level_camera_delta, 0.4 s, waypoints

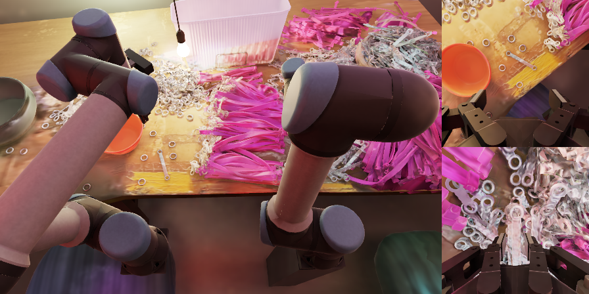R 332 865 628, 42 91 -6, 85 -37 37, 27. L -266 626 496, 0 100 -1, 76 -1 -65, 85. Camera 942, -2 86 51, 100 2 0

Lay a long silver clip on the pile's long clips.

R505509500500500500499 L500500500
